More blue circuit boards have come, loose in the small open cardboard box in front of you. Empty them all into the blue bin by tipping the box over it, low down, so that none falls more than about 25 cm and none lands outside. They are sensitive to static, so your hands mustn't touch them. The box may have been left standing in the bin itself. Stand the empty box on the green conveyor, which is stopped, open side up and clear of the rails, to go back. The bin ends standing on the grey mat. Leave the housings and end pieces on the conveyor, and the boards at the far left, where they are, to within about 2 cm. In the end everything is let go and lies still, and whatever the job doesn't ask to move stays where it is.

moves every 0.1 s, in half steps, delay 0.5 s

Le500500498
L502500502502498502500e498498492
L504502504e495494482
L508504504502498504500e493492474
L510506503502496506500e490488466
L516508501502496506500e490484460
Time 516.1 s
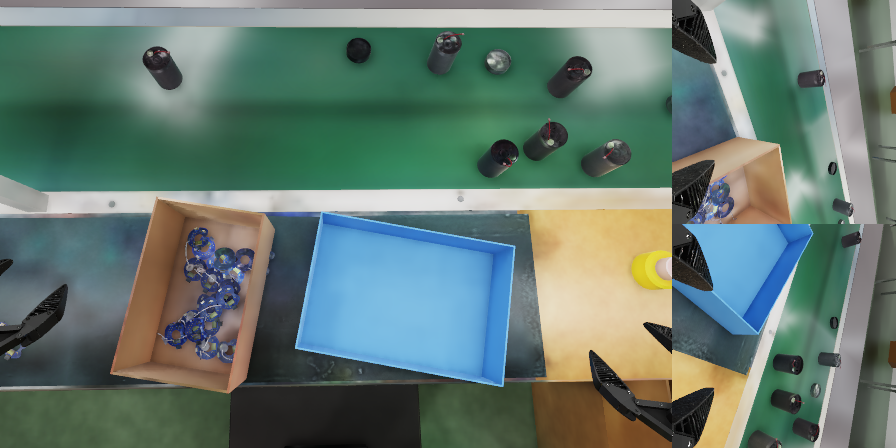C578 R609658243468559575591496542093e578642133 L392661268533557575592499460093e417651157

L520510501502496506500e488482457
L526512499502494504500e488478453
L532516494502494502500e487474451
L533520488500494502500e485472449
L537522482498492500500e483468451
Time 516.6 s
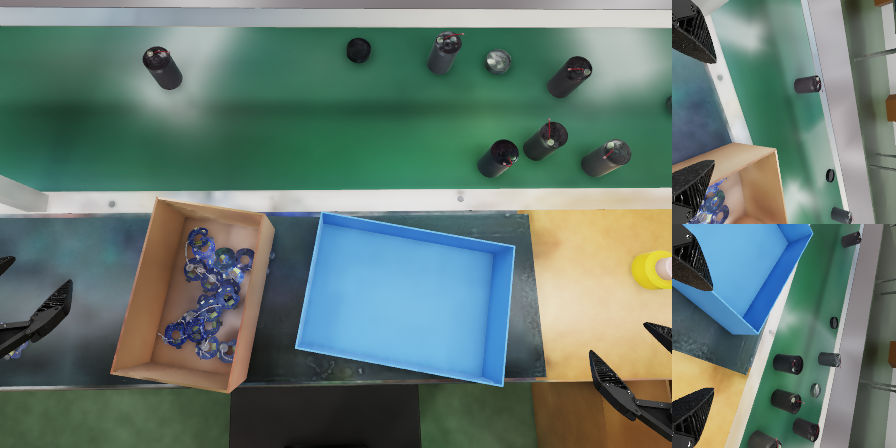C578 R609658243468559575591496542093e578642133 L393662270528556578593504464093e415648151

L541522478496492500500e484466453
L543526474492492498500e484466457
L544528468492492496500e484466461
L542528464490492499500e486464463
L540528462490492499500e486466467
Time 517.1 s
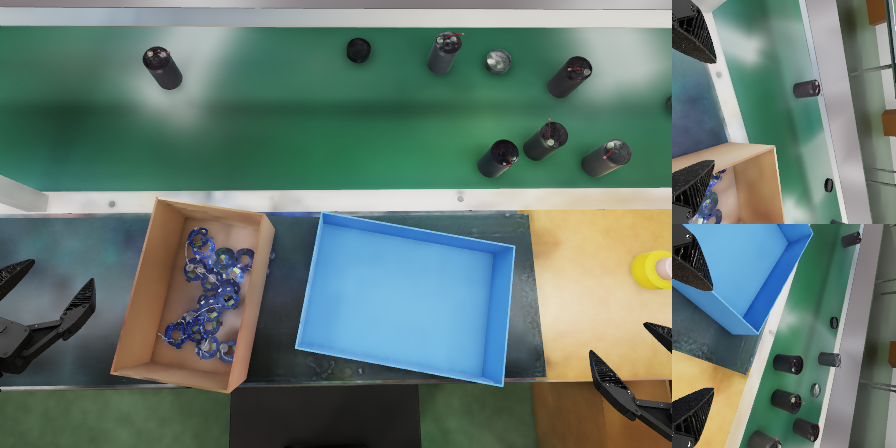C578 R609658243468559575591496542093e578642133 L400665269520554582596506472093e412642139

L538526462490494499500e488470471
L534524464490496497500e491472476
L528518468492496496500e491478482
L519514475492496498500e495482486
L513508483e496490492
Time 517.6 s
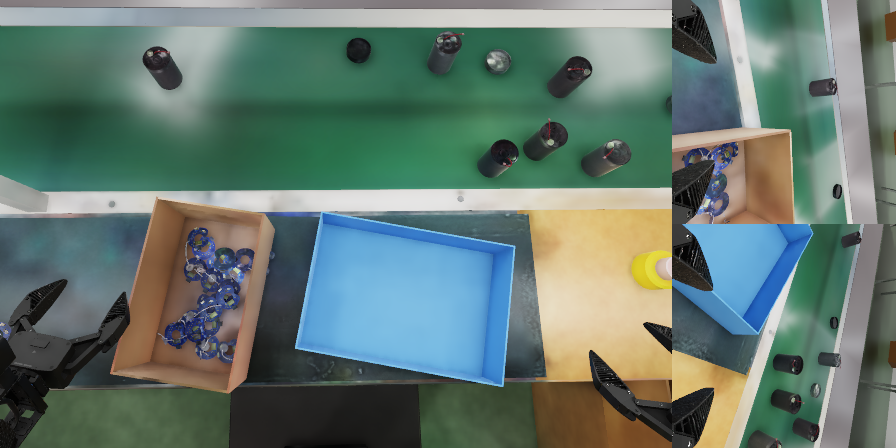C578 R609658243468559575591496542093e578642133 L410671262514559579598503481093e408634130

L506504494e498494496
L504502498
hold
hold
hold
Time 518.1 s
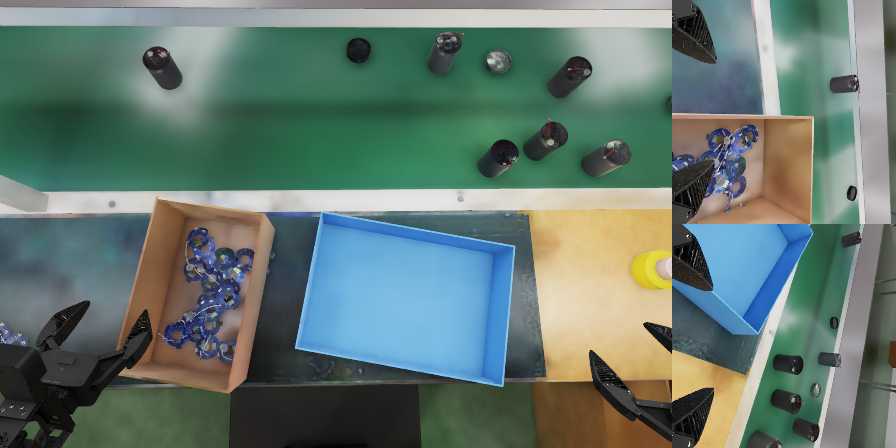C578 R609658243468559575591496542093e578642133 L416675255512564576599500485093e407629125

L502512502500500500460
L502522506500500500460
L502532504500500500466
L502528504500500500483
L504530502498500498460
L502528504500500500463
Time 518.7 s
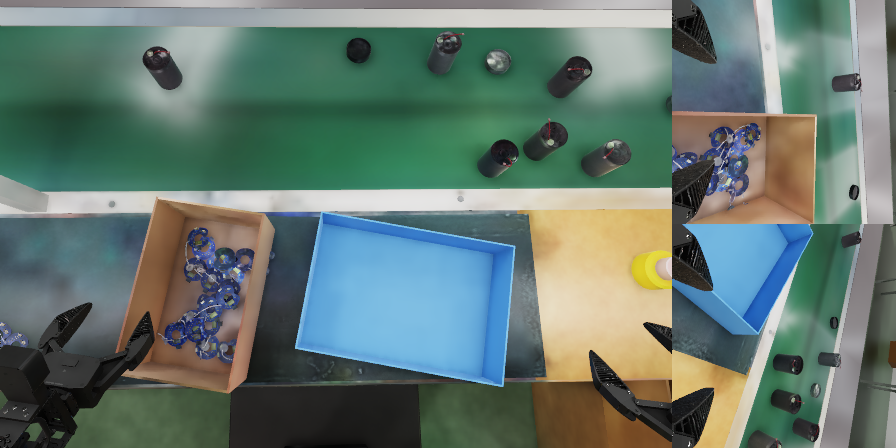C578 R609658243468559575591496542093e578642133 L416676255512564576599500485088e406628125

L502530506500502500473
L504530504498502498490
L500516502498500500481
L500502502500500500483
L500500502500500500490
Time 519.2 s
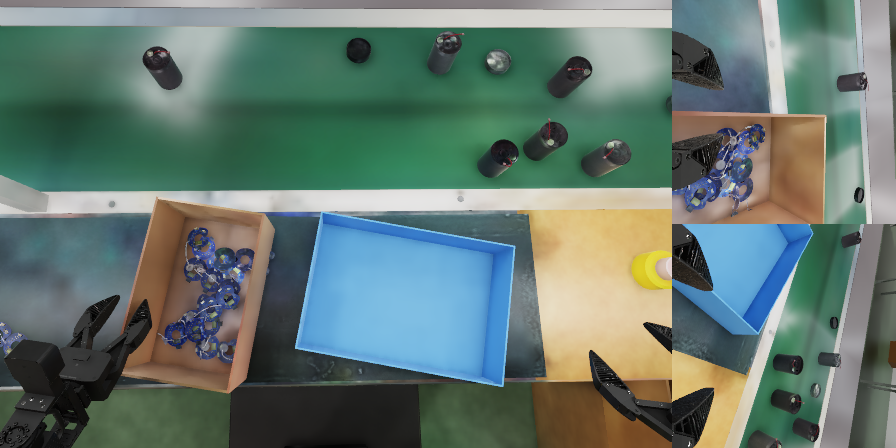C578 R609658243468559575591496542093e578642133 L416684256511564576599501485023e406629126

hold
hold
hold
L498488502
L498476502
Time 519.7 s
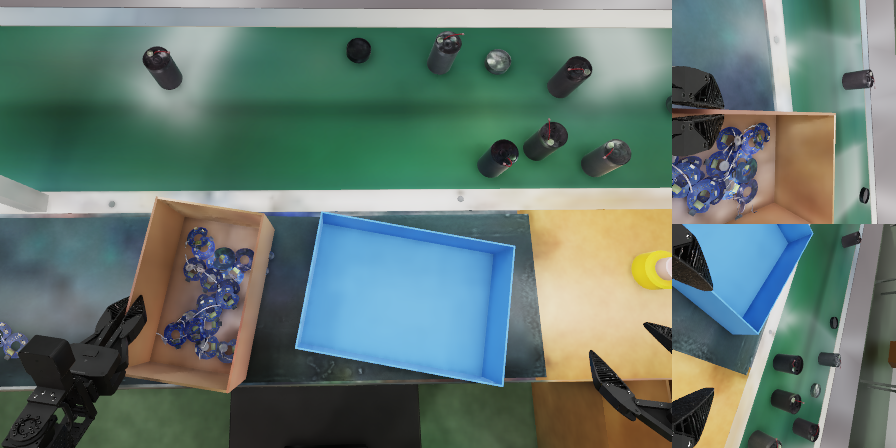C578 R609658243468559575591496542093e578642133 L417687257512565575599500484004e406629126

L498466502
L502458506
L502460508
L503462510504502500497
L505462512504504500497
L509460512504506500497
L509460512504506500497
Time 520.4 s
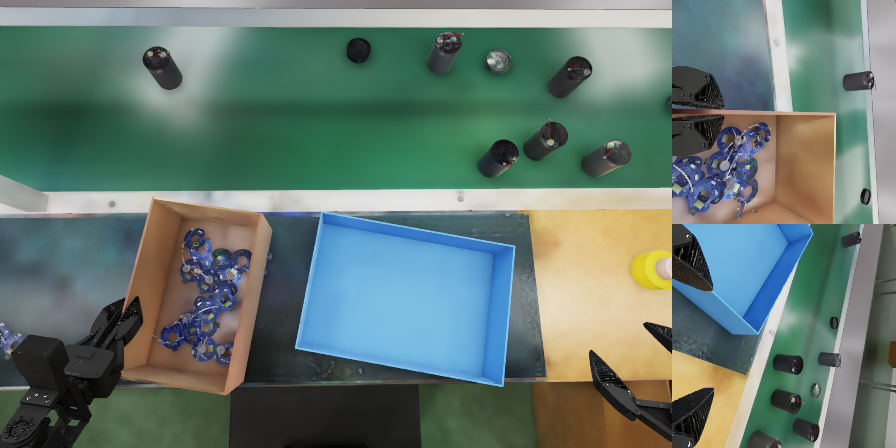C578 R609658243468559575591496542093e578642133 L416683256512566574599500484004e405629127

L509462516504508500497e475494517
L509464518502510500497e471494522
L509466518502510500497
L509466518504508500497
L511466517504510500497
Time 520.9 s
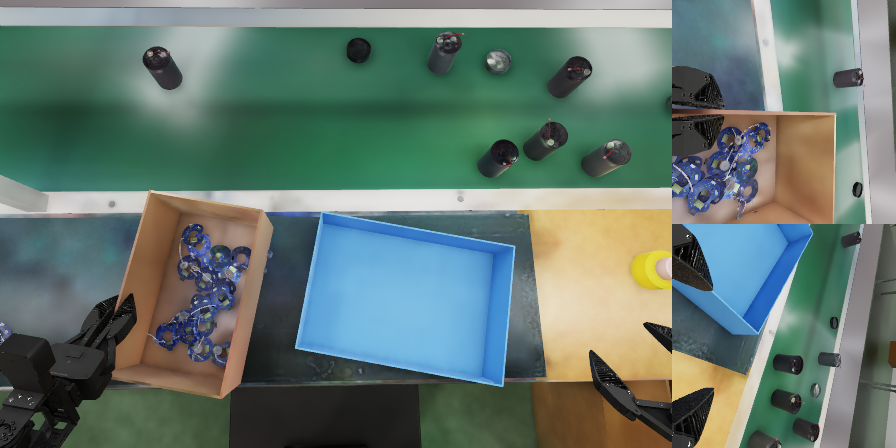C578 R609658243468559575591496542093e578642133 L417676257514565574598500482004e403630129

L513466517502510500497
L511466517502510500497
L509464520504510500497e471490528
L509468518502510500497
L509470518502508502497
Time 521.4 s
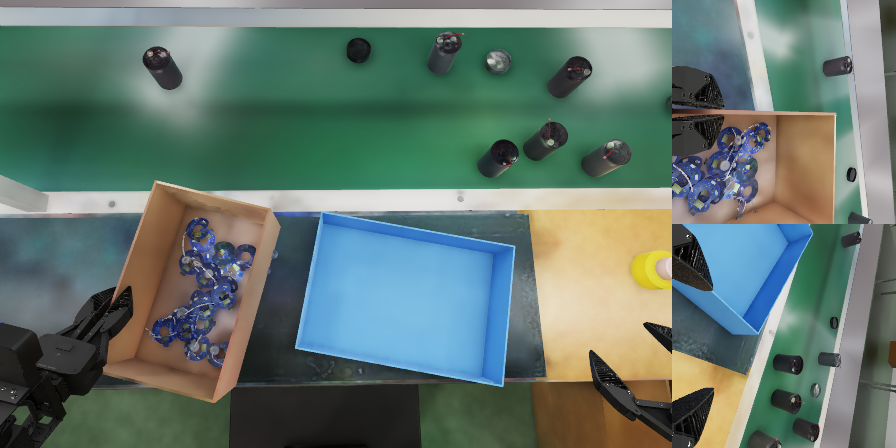C578 R609658243468559575591496542093e578642133 L420669260521565573596499473004e397629135

L509468518504508500497
L511466517504510500497
L509468518502510500497
L507472516502508500497
L505482510e485486511
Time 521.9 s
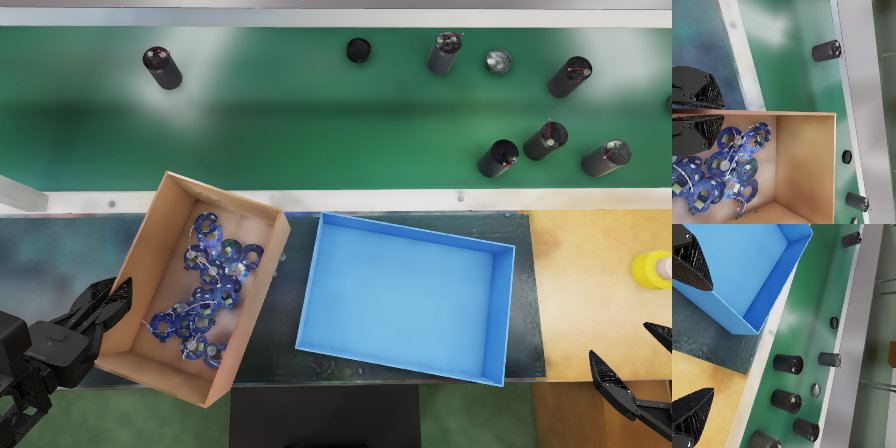C578 R609658243468559575591496542093e578642133 L422663263526565571594500466004e392628141

L502490504e490488503
L500496502
L500496502
L502494502
L504494502
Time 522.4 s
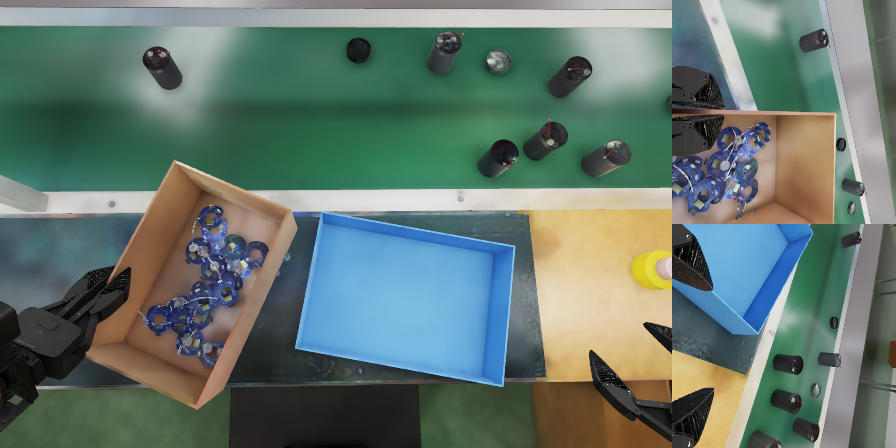C578 R609658243468559575591496542093e578642133 L424658266531565570592500460004e388626147

L502494502
L502496502
hold
hold
hold
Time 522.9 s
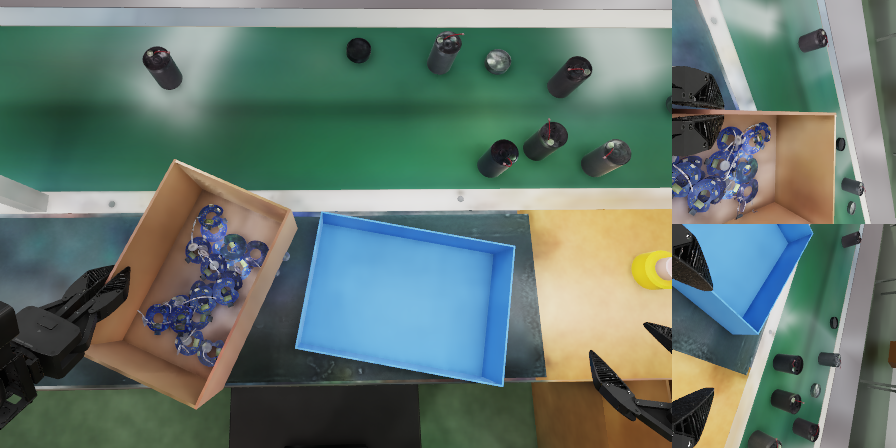C578 R609658243468559575591496542093e578642133 L424657266531565570592500460004e387625147

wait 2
L502498504e500502502
L509494516506502498497e502506508
L518488531510504497497e505514514
L530482544516506497497e509522524
L545472560522510497497e512526531
L559466565524514495497e514530539
L576458568528518497497e516534545
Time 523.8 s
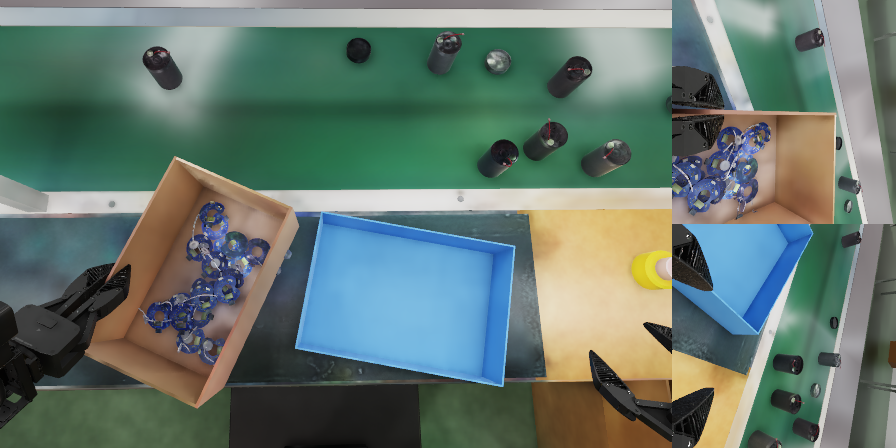C578 R609658243468559575591496542093e578642133 L426655269532562572591501458004e387627149

L590448567532522498497e521534551
L607440561536526500497e523534557
L623432552538530504497e523532563
L640430539538536508497e526528569
L653426522541540512497e526524573
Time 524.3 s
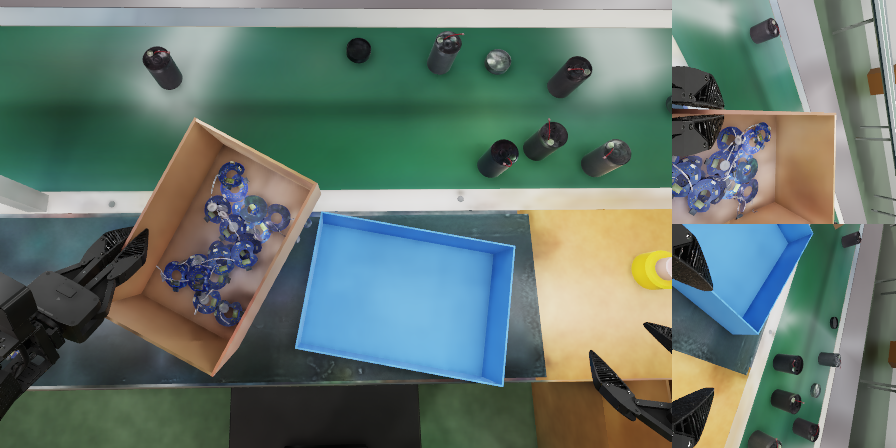C578 R609658243468559575591496542093e578642133 L437647284540546579587509451004e390632157

L662430502543542516497e528520571
L669438479545544520497e528514571
L670450459543544522497e526508571
L663464443541544526497e526504569
L653478430542544528497e525500567
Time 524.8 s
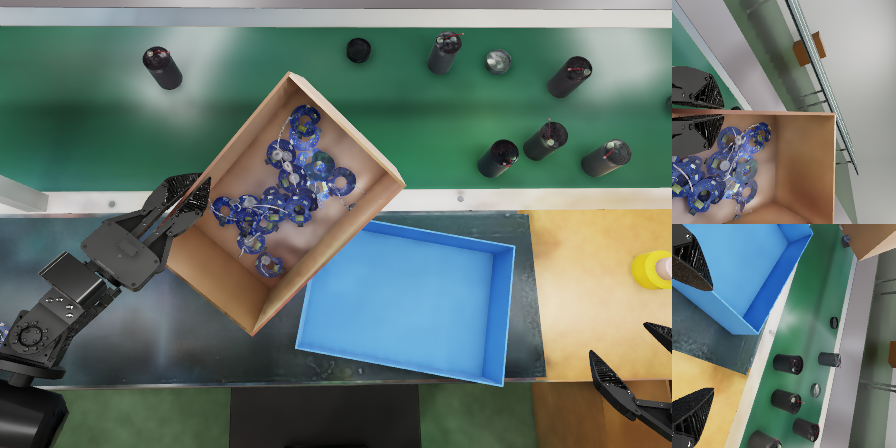C578 R609658243468559575591496542093e578642133 L468629296561522576568536436004e395639172

L640490423540542530497e523496563
L622506422538538530497e521494557
L602514427533534526497e519492549
L581522434527528525497e516492541
L559522447525522521497e512492533
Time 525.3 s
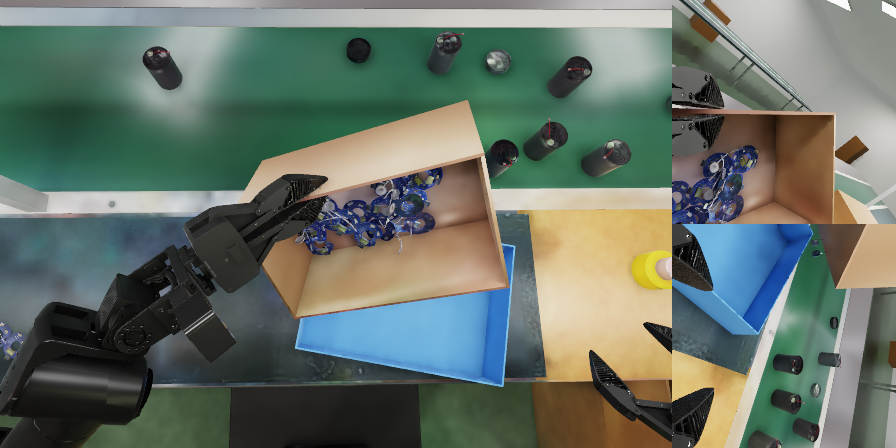C578 R609658243468559575591496542093e578642133 L513617283585513550523577440004e402641191

L542518460519516515497e509494524
L525512479510508507497e507496514
L512502493e504500506
L504496502
L500494504
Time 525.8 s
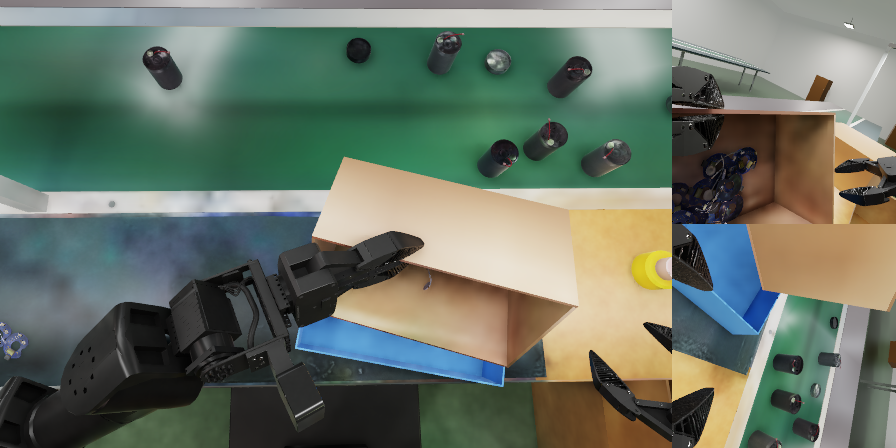C578 R609658243468559575591496542093e578642133 L533621266592522532491591461004e405640201

L502494504
L502494504
L500494504
L500496504
hold
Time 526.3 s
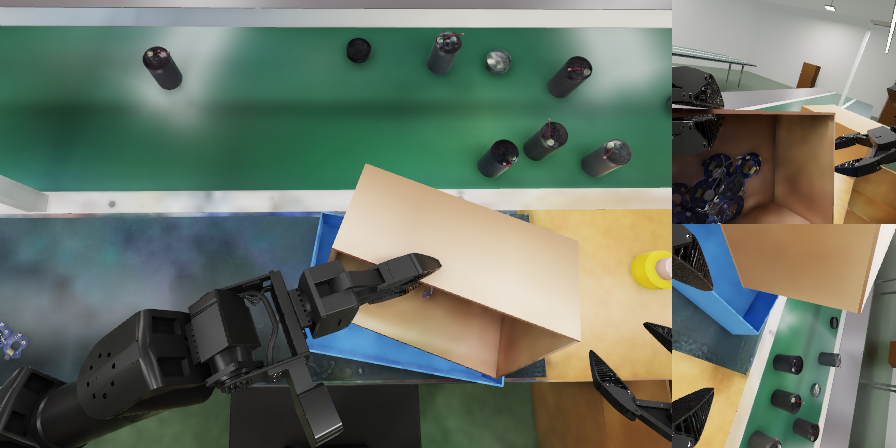C578 R609658243468559575591496542093e578642133 L536623263592525529486593465004e406639203

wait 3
L498508494510500497497
L495518486520500493497
L495532478518502493497
L495536478518502495497
L495532478520500495497
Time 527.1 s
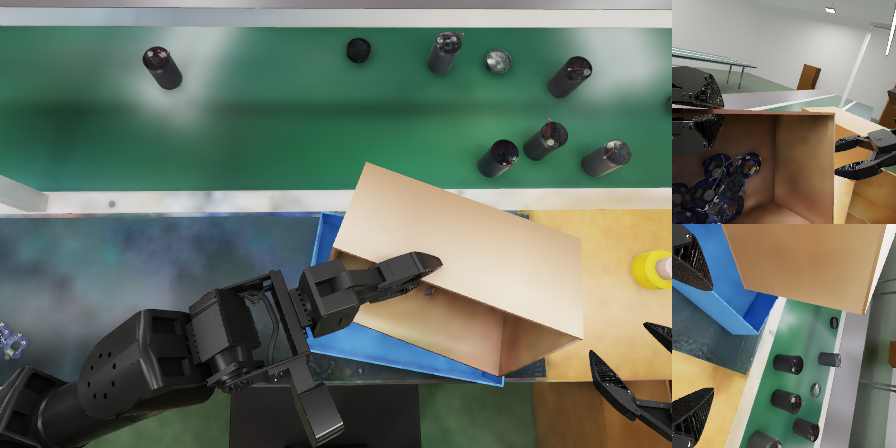C578 R609658243468559575591496542093e578642133 L536622264592524530487593465004e406639202

L495534478520500493497
L497534476520502493497
L495534478520500493497
L495532478520500493497
L495530476520502493497
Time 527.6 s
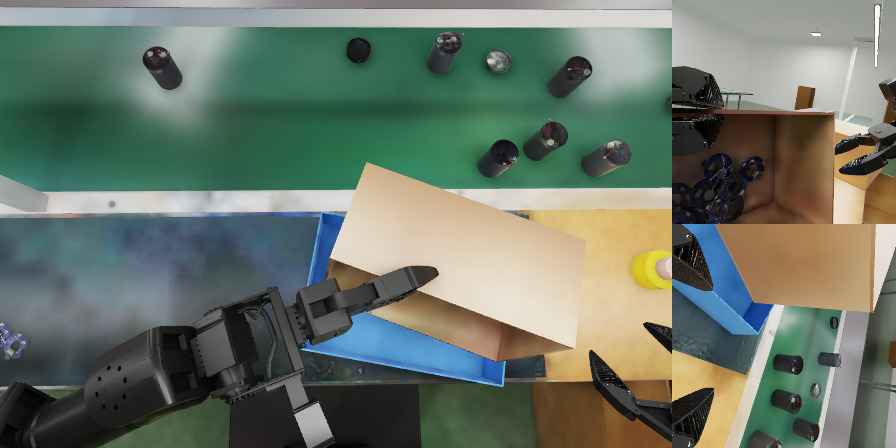C578 R609658243468559575591496542093e578642133 L535626260594511534494599485004e402639196

L495528476522502493497
L495526476522500493497
L495526474524500493497
L495524474526500491497
L495524474526500491497
